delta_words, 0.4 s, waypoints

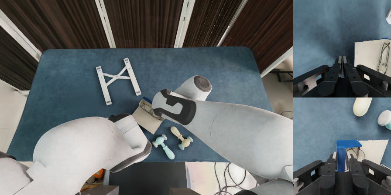R 97 791 269, -28 96 4, -54 -12 -83, 17. L -79 844 195, 29 87 41, 50 -50 71, 1. Camera 870, 0 92 39, 100 0 0

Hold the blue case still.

R right 1 up 1 near 6 tipaway 0 close 17 L right 1 close 1
